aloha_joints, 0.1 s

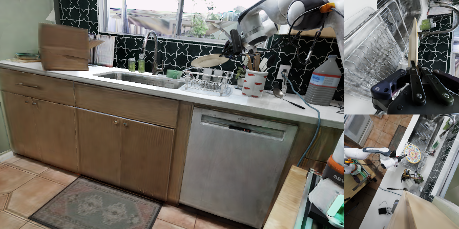R joints -10 27 -33 -86 78 145 19, 460 714 254, 11 85 -52, 22 49 84, 7. Camera -715 113 286, 73 59 -35, 66 -75 10
[-0.170, 0.466, -0.579, -1.501, 1.353, 2.534, 0.335, 0.08]

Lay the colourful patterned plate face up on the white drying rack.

[-0.178, 0.483, -0.566, -1.504, 1.385, 2.547, 0.300, 0.00]
